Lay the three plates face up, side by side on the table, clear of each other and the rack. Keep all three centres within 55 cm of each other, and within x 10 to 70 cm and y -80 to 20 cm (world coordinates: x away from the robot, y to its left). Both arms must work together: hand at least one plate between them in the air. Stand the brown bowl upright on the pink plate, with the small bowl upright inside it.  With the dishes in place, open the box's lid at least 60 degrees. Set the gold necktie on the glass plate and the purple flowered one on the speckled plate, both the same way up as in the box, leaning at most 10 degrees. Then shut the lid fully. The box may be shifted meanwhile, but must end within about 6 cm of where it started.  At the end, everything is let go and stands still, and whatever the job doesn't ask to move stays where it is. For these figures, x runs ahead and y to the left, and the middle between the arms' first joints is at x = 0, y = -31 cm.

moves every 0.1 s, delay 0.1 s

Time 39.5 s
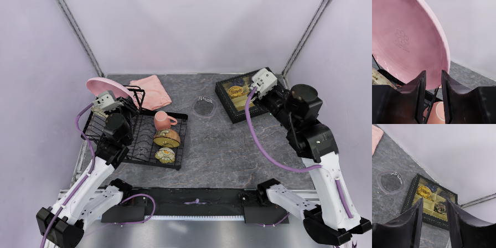C561 R550635356460517590570442542034 L439663369475493597590461520013

L504490500504502498488
hold
L499504500
L499504500
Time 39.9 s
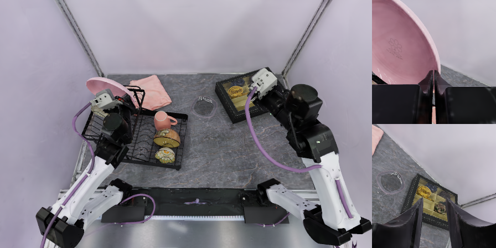C561 R550635356460517590570442542034 L440659369477489597589458517000

L499504500
L499503500
L499490499
L499477499
L499461499
L500452499
L501468499
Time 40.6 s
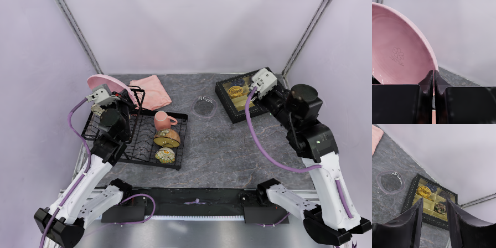C561 R550635356460517590570442542034 L439647369476487596589456516000

L501493499495501502500
L502515500493501504500
L503519501492501504500
L502515501494501503500
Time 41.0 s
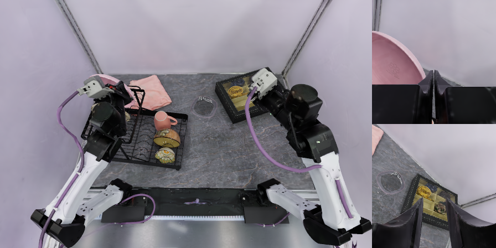C561 R550635356460517590570442542034 L439642369476486596588456516000

L502514501495501503500
L502511501496501502500
L501508501497500502500
L501507501
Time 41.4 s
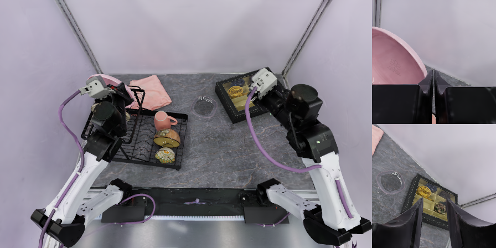C561 R550635356460517590570442542034 L440644369477489597589458517000

L501505501
L500503500
hold
L499502500
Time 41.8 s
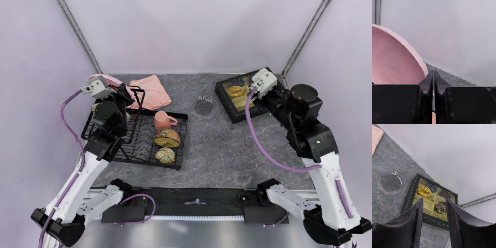C561 R550635356460517590570442542034 L440645369477490597590459517000

L499502501
L500502501
hold
hold
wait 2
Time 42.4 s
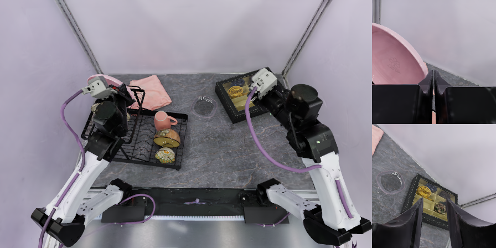C561 R550635356460517590570442542034 L440646369477490597590459517000

hold
hold
hold
hold
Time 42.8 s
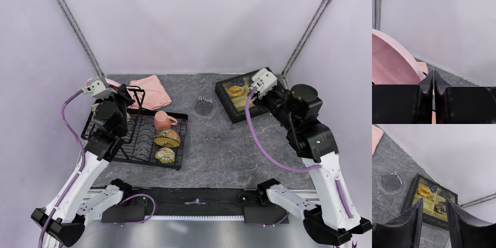C561 R550635356460517590570442542034 L440646369477490597590459517000

L508504488498501500515
L515508478495501501515
L516511476494501501514
L505519479492499502518
L493523485492496502517
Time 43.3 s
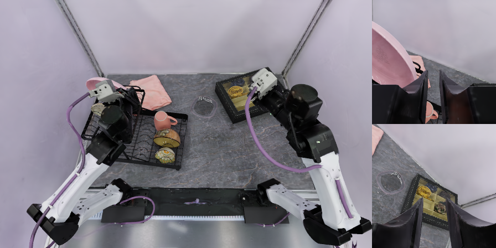C561 R550635356460517590570442542034 L448647364483493598591460513018

L492527488491496502513
L495524491492497502500
L496521493493498501517
L495518496494498501517
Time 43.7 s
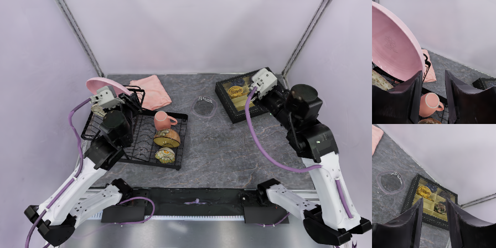C561 R550635356460517590570442542034 L445652361480498598591463518035

L494517497495499501513
L495516497495499501500
L494516497495499500500
L495515497496500500500
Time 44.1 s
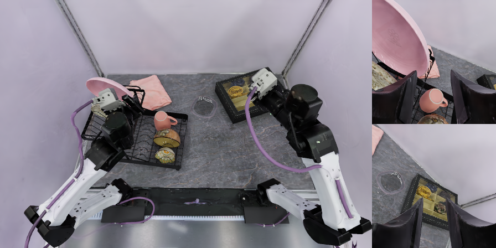C561 R550635356460517590570442542034 L445657360479502598592465520047

L495513498496500500500
L495511498497499500500
L496506499
L497504499
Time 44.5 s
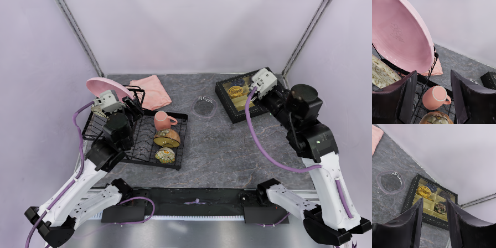C561 R550635356460517590570442542034 L444659360479503598592466521047

L498504499
L498504499
L498504499
L498504499
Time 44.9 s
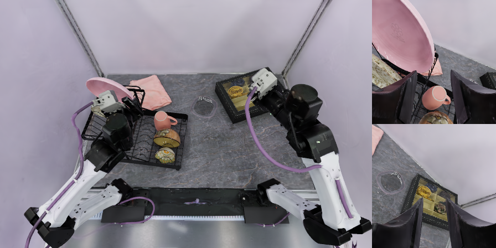C561 R550635356460517590570442542034 L444659359479503598591465521047

L498503500
L499502500
hold
hold
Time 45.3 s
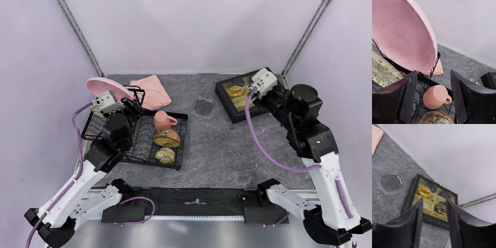C561 R550635356460517590570442542034 L443660359478504597591465522047

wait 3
L499501511500501500494
L498502520500501500494
L498502525500501500495
L502500525501502500494
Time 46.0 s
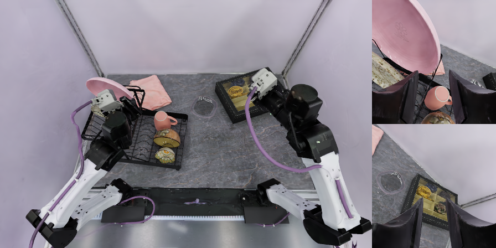C561 R550635356460517590570442542034 L441662363476507597591466525043

L505496521502503499495
L503492517504503499500
L502490515505502499500
L501487512506502499500
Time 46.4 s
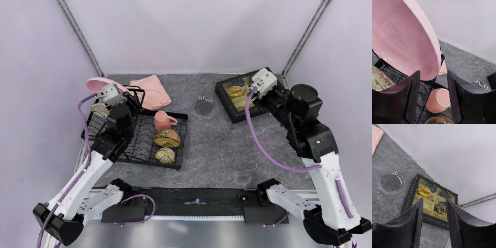C561 R550635356460517590570442542034 L442665369478510597591467524038

L501487512505501499500
L500489512504501500500
L499490512504501500500
L500487510505501500500
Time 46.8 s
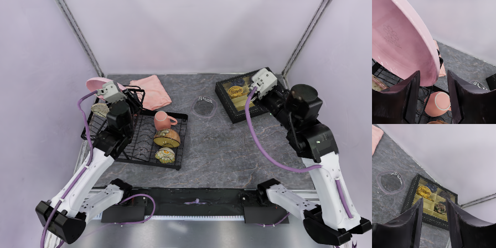C561 R550635356460517590570442542034 L442666372478510597591467524038

L500484506506501499500
L501484504505501500500
L500486503505500500479
L500486503504500500479
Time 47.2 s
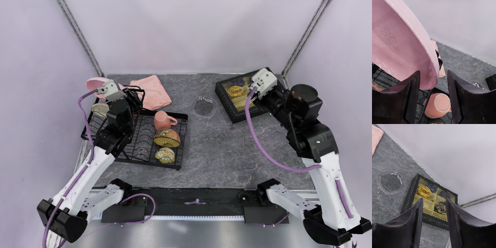C561 R550635356460517590570442542034 L442665372479509597591466523033

L499486503504500500484
L499487503504500500500
L499487502504500500500
L500488501504500499500
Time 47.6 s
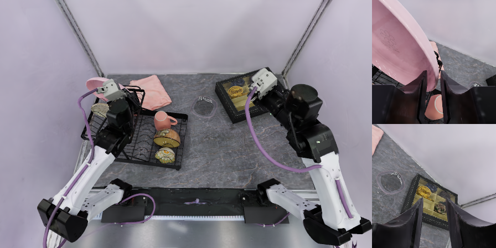C561 R550635356460517590570442542034 L442664373479508597592467522017

L500490500
L500493500502500499483
L500497499500500499483
L500500499500500500490
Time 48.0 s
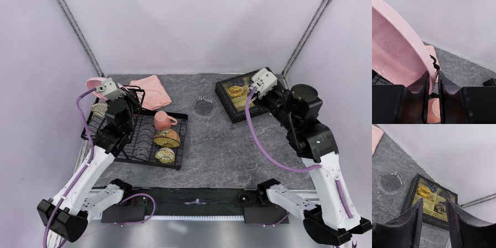C561 R550635356460517590570442542034 L442662373479505598591466522008

L501500499500500500493
L501500499500500500494
L501500499500500500494
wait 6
L500491500
L500481500
L500471500
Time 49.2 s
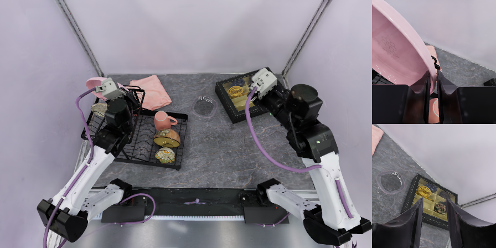C561 R550635356460517590570442542034 L441660373478505597591466523007

L501467501
L504461500
L505459499
L505471499
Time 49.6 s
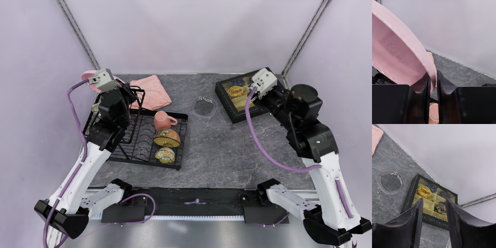C561 R550635356460517590570442542034 L442646374479503598591464521007

L503488499497500501494
L500506499496499501494
L500511500496499501494
L500507501
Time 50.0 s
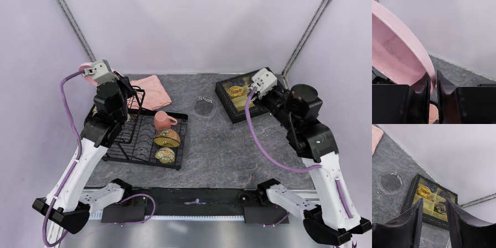C561 R550635356460517590570442542034 L442642373480504598591465521007

L500504501
L500503501
L500503501
L500502501
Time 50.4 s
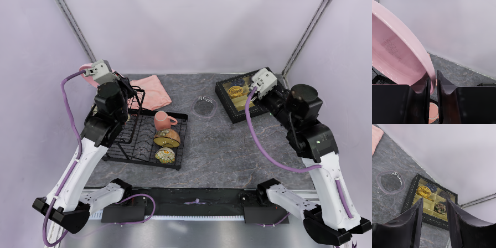C561 R550635356460517590570442542034 L443643373479505598591465521007

L500502501
hold
hold
L515499498
L530497497
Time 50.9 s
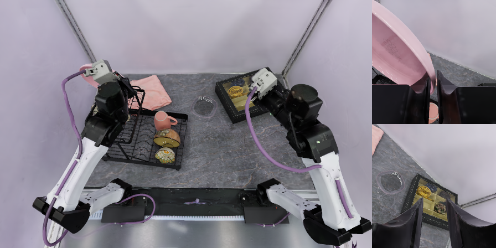C561 R550635356460517590570442542034 L443643373478505598591465522007

L539495496
L539491495
L532487494502495499494
L532486492502494498494
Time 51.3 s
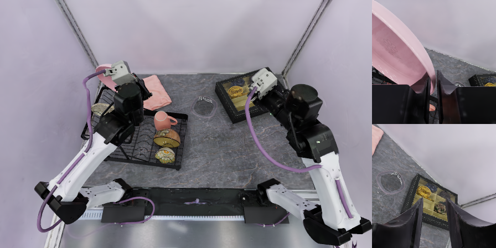C561 R550635356460517590570442542034 L459645372484507598593467518007

L518488494502494498494
L519493494500497502494
L520497492498499505494
L519495492498500506494
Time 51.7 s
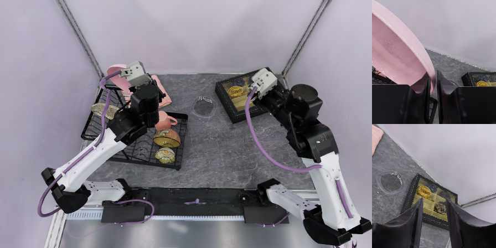C561 R550635356460517590570442542034 L469643371483506598593468518007

L525502490495505510494
L522509489493507515494
L524513486491510520494
L528517484490512523494
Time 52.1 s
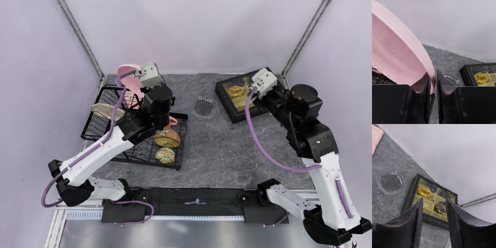C561 R550635356460517590570442542034 L479645368491510599596476512007

L528522482490513525494
L528525481489514525494
L528528480489515525494
L529527481489515525494
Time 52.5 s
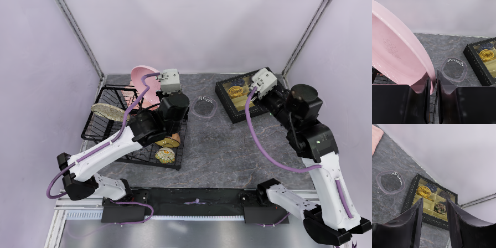C561 R550635356460517590570442542034 L490652362501518598600496499007

L528530480489515525494
L526531480489515525494
L516523484492512519494
L514523484492511519494
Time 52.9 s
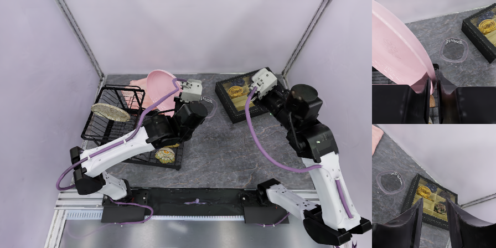C561 R550635356460517590570442542034 L500662356511529595597516484007

L514523484492512518494
L512520486494510516494
L516526484493511518494
L516528483492512519494
